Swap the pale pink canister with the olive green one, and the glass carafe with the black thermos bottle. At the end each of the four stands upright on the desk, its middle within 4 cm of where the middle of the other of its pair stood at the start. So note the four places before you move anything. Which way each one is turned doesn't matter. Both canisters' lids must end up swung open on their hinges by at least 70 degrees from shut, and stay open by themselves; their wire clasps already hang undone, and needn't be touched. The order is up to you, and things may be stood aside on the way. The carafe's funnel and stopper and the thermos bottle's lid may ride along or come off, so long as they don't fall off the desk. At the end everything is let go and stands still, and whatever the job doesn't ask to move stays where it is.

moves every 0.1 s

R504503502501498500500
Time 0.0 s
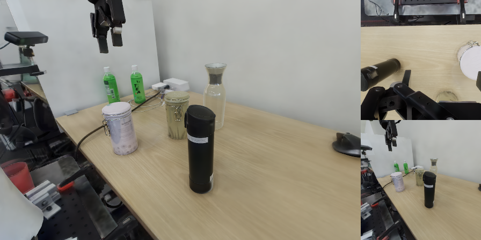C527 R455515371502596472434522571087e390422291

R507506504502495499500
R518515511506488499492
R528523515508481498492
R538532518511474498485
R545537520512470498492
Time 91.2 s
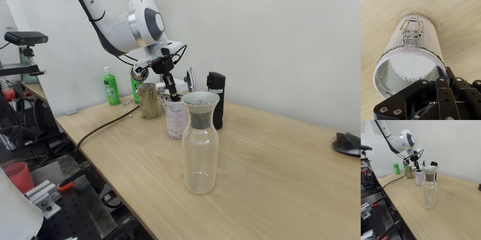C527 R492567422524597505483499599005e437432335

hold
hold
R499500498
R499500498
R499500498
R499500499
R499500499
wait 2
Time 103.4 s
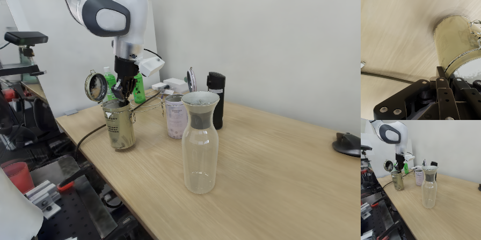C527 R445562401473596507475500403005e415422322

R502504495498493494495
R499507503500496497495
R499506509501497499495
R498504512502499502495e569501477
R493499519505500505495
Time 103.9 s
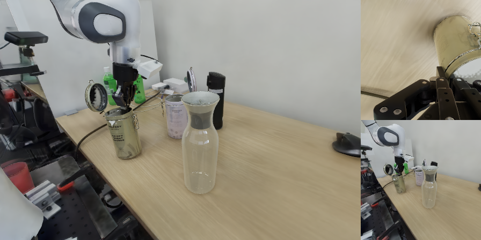C527 R448567395482598501480497402005e414422322

R490498521505500507495
R490498519504500505494
R490497517503500504495
R489497517502500502494
R489497515
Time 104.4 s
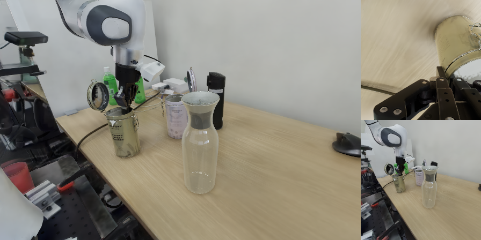C527 R447567397478597504479499402005e424423319

R490497514
R491497514
R492497513
R493497513
R493497513
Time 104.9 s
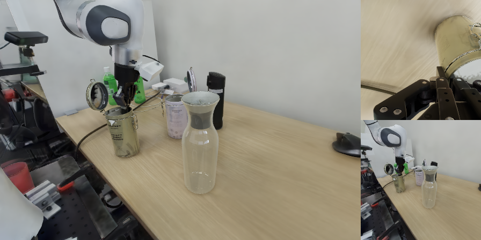C527 R447567397478598503479499402005e424423319

R493497512
R494497511
R495497510502500502494
R498497508
R499497506
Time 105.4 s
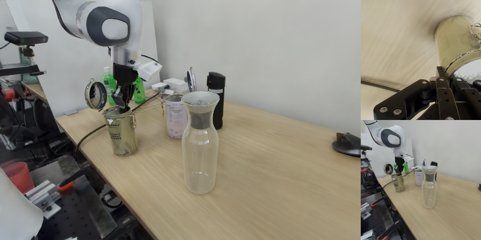C527 R445567399477597505480500402005e426423318

R501497505
R502497504
R503497503
R503498501
R502499500
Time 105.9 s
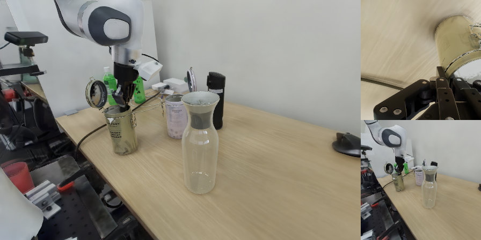C527 R445567401476597506479501402005e428423318

hold
R501500498
R501500498
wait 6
R501499498499500500538
R501499499499500500538
R502499499499500499538
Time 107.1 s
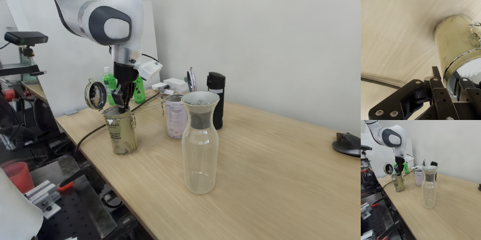C527 R445567401476597505480500402024e427423318

R502499499500500499525
R503495498500500499512
R503491497
R507476497
R514464495499498497500e394502524
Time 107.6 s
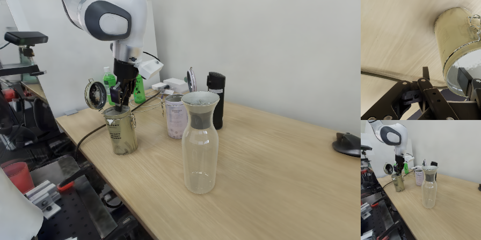C527 R444563400470595506477499403043e419423320

R521451495499497493500
R521441498500497492500
R517444499501498494500
R513452498502498496500
R509468497503499499500
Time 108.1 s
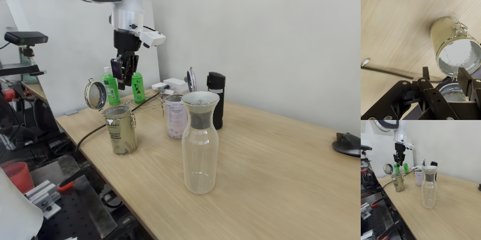C527 R450543400478598503478498402043e391425323

R505481496503499501500e490501494
R502492497503499503500e499499496
R500499497503498503500
R500502497503498503500
R499503497502498503500
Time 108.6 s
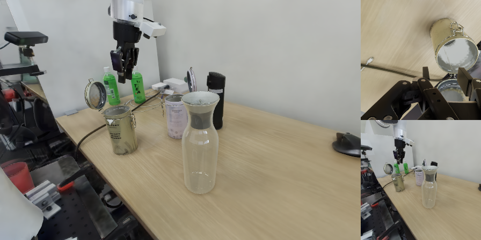C527 R452539400479598503478498402043e387425322

R499503497502498503500
R499503497502498503500
R500503498502499503500
R500503498502500502500
R499504499
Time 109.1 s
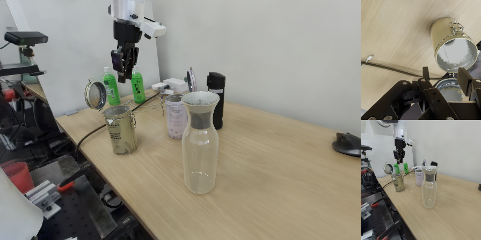C527 R452539399477597504480500402043e388425322

R499504499
R499504499
R500502500
R501501501
R501501502
R501501502
R501501502
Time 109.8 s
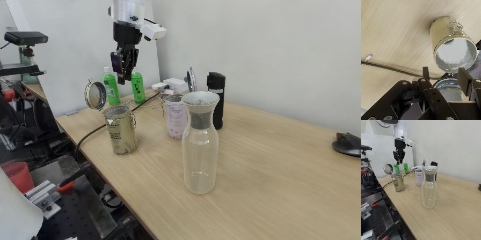C527 R451540399477597505479500402043e388425322

hold
hold
hold
hold
hold
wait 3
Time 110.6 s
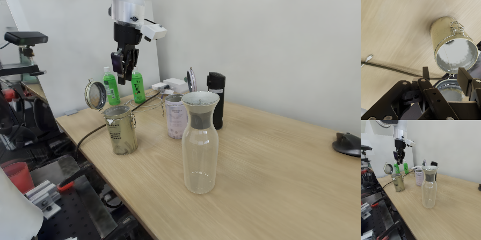C527 R451540399477597505479500402043e388425322

hold
hold
hold
hold
hold
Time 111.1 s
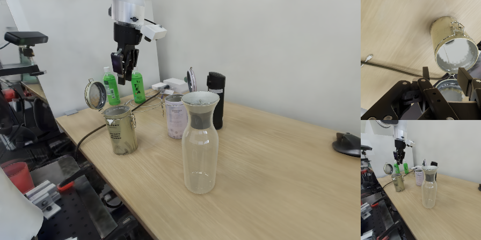C527 R451540399477597505480500402043e388425322

hold
hold
hold
hold
hold
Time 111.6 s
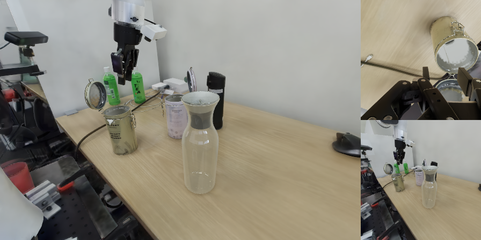C527 R451540399477597505480500402043e388425322

done
